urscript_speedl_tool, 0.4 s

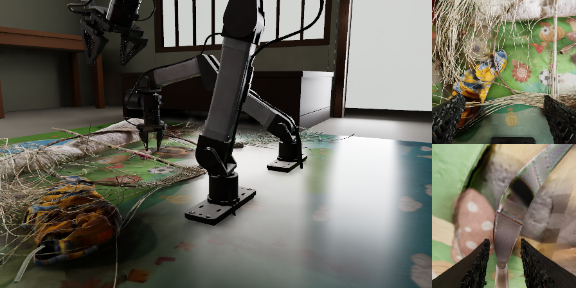R -233 260 1246, -1 100 -4, 100 1 -2, 40. L -243 -36 802, -42 87 25, 51 -1 86, 94. Camera 277, 0 19 98, 100 0 0

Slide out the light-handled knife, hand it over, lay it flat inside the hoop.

speedl(in_tool([-0.001, 0.001, 0.000, 0.00, 0.00, 0.00]), a=5) # right
rq_move(149) # right
speedl(in_tool([0.000, 0.000, 0.000, 0.00, 0.00, 0.00]), a=5) # left
rq_move(0) # left
